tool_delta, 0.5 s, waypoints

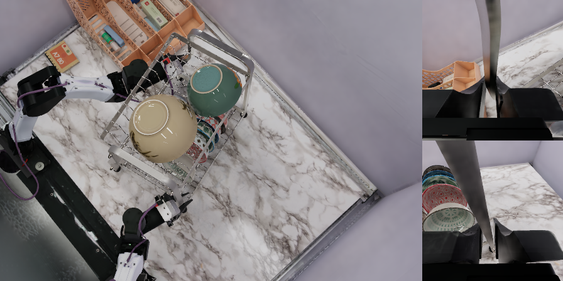R -79 1449 195, 84 12 52, 53 1 -85, 17. L -95 1449 646, 84 13 53, 45 37 -81, 18. Camera 1592, 0 97 25, 100 0 0

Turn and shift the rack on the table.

R500492484495500499483 L515524535485504494487
